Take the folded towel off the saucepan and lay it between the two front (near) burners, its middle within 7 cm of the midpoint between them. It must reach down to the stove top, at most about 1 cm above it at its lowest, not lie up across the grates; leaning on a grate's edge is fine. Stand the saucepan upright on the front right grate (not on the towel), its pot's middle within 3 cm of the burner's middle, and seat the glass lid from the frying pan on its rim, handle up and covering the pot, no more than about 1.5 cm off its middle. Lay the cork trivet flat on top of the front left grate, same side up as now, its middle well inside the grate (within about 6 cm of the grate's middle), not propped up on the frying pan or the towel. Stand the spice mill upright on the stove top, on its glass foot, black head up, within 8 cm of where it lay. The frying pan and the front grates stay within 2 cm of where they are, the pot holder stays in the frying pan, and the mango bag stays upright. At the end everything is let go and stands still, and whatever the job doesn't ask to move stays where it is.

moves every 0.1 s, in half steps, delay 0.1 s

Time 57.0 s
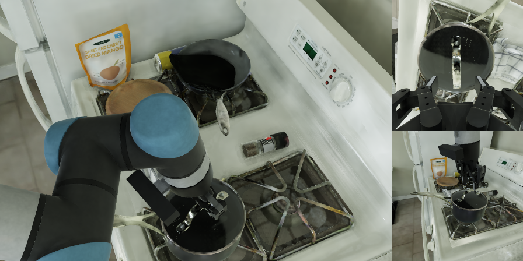C553 R502668340517597518435498576056

R564496527495508510500
R576498537491510511500
R587500546491512513500
R594506557489514513500
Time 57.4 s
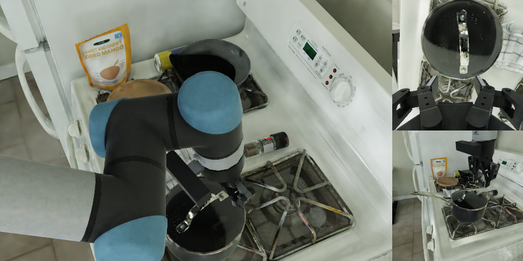C553 R514667345512598513439497579056

R598512567487514513500
R595520577485514513500
R592528585485514513500
R588538592483516511500
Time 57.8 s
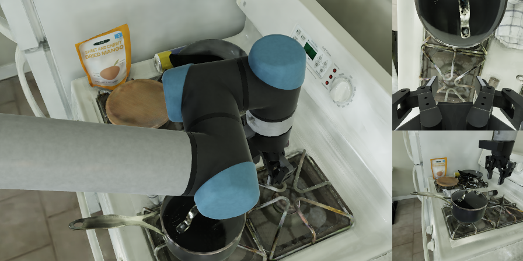C553 R532669357505600504447499585056

R579546600481516511500
R569552603481516509500
R557558604481514507500
R545564603482512505500
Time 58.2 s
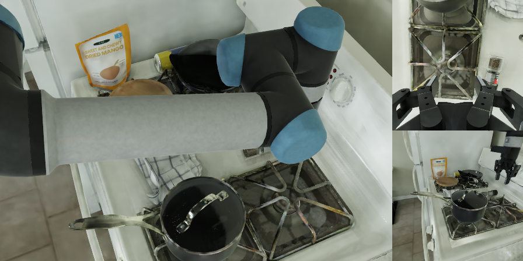C553 R546676375498600493455506589056

R533566601480512505500
R521566594482512503500
R512564585482510501500
R503562576486508501500
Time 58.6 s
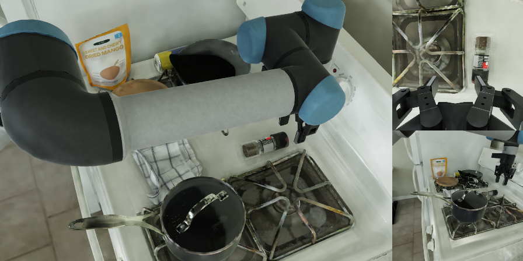C553 R552687393496598481462515591056

R497554564486506499500
R494546552490506499500
R495536538492504499500
R496526524
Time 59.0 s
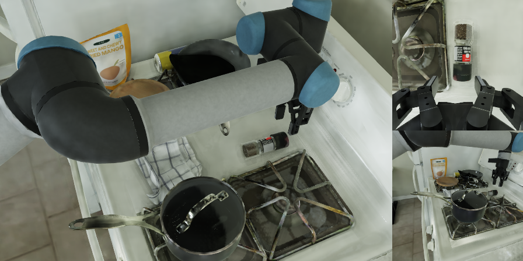C553 R552696404495597474466523591056

R497514510
R498508502
R498506500
R498504500
